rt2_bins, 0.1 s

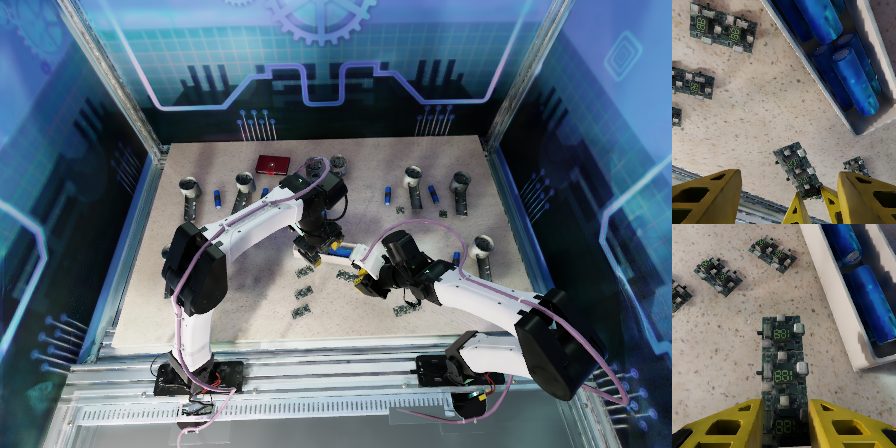R 215 -83 70, 29 62 -73, 90 -44 -1, 24. L 264 4 115, -8 -20 -98, 68 -73 10, 52. Camera -147 -8 901, 54 -2 -84, -3 -100 0

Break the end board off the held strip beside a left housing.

0 118 134 121 125 130 135 217 127 130 127 128 129 131 116
